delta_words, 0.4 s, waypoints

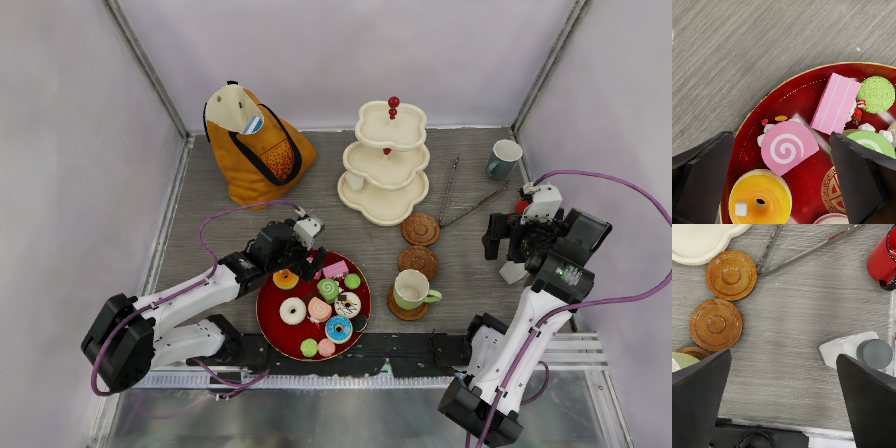R 338 709 371, -7 58 81, 100 0 8, 86. L -104 866 414, 55 61 57, 71 2 -71, 80. Camera 963, -4 86 50, 100 4 0

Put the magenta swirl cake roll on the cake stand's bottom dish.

R tipaway 0 open 1 L left 7 down 11 near 8 tipnear 3 ccw 2 tipleft 1 close 1
